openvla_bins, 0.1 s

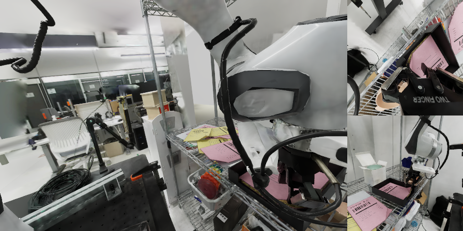R 280 181 295, 27 85 45, 28 -52 81, 45. Camera 342, -16 -96 -23

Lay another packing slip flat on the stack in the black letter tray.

123 113 128 129 130 129 128
